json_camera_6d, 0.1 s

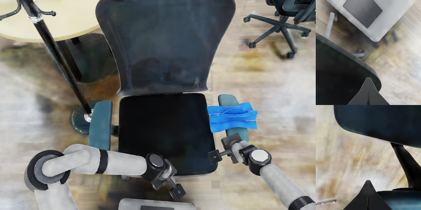R 294 181 942, 1 22 98, -37 -91 21, 0. L 2 300 894, -12 61 78, -76 45 -47, 0. Camera 1123, 1 -48 -88
{"right": {"position": [0.294, 0.181, 0.942], "rotation": [-0.930, 0.361, -0.070, -0.367, -0.907, 0.207], "gripper": 0.000}, "left": {"position": [0.002, 0.300, 0.894], "rotation": [0.643, 0.647, -0.410, -0.757, 0.453, -0.471], "gripper": 0.000}}

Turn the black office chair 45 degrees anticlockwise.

{"right": {"position": [0.317, 0.159, 0.957], "rotation": [-0.929, 0.369, -0.025, -0.368, -0.912, 0.181], "gripper": 0.000}, "left": {"position": [0.002, 0.300, 0.895], "rotation": [0.643, 0.648, -0.409, -0.757, 0.453, -0.471], "gripper": 0.000}}
